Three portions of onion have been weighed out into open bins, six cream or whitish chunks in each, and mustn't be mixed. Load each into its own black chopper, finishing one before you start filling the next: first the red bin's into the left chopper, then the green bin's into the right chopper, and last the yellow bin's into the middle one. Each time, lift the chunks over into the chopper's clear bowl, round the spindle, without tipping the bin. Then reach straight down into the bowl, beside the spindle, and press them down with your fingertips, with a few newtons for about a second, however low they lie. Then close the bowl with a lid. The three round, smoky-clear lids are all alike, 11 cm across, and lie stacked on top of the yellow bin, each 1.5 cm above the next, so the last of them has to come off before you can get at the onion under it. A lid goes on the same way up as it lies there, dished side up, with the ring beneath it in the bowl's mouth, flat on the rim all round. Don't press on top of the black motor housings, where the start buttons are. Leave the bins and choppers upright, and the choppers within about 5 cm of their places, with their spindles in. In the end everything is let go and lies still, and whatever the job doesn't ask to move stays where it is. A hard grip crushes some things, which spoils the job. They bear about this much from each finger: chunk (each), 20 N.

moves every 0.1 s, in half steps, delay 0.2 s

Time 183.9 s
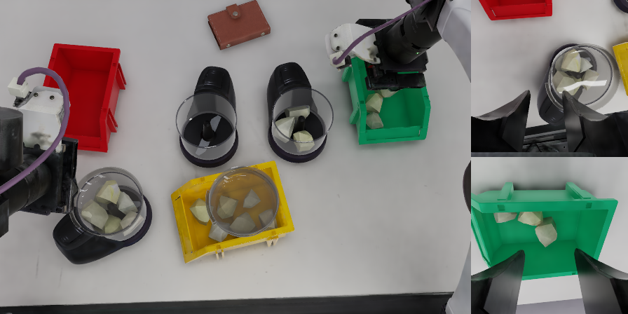C569 R561697365473596510486486598062 L435679309510581557599499483040

R519494509504508494500
R517494509504506494500
R515494509504506494500
R512494507504504496500
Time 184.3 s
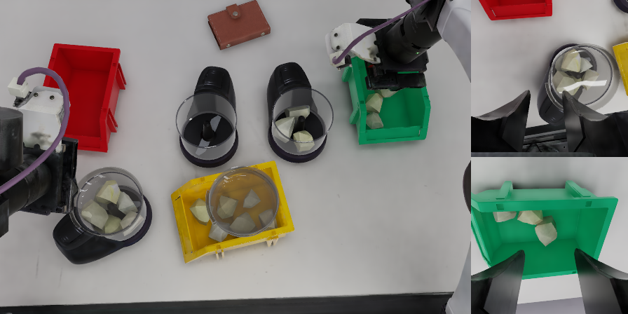C569 R562697365474596510487486598062 L435679309510581557599499483040

R510494505
R506496502
R504496500
R500496498
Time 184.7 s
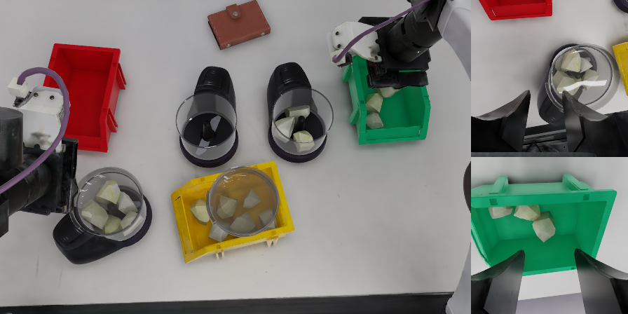C569 R563697366476596512488485598062 L435679309510581557599499483040

R498496498
R498496498
R498496498
R498496498
R498496498
R498496498
R498496498
R498496498
R500510500496500500495
R504524502494500500495
R506546506488502499492
